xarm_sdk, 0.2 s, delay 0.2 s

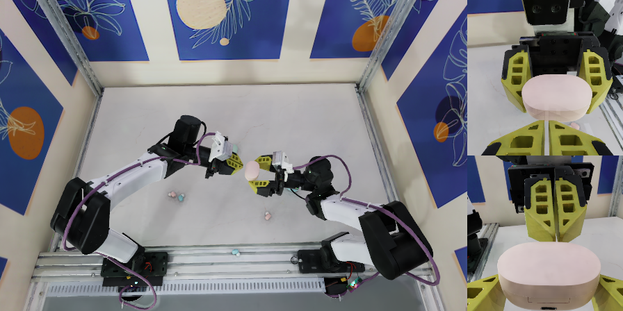R 215 -65 201, 17 98 0, 98 -17 -2, 58. L 229 -25 222, -14 -94 -30, -99 14 0, 0. Camera -179 -9 961, 52 0 -86, -2 -100 -1
right.set_servo_cartesian([214.7, -64.7, 201.5, -83.6, -88.8, -16.4])
right.set_gripper_position(534)
left.set_servo_cartesian([229.3, -24.7, 221.9, -179.9, -72.3, -98.3])
left.set_gripper_position(0)

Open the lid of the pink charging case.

right.set_servo_cartesian([214.8, -64.7, 201.5, -83.7, -88.8, -16.4])
right.set_gripper_position(162)
left.set_servo_cartesian([221.6, -24.6, 220.2, -182.8, -72.8, -96.6])
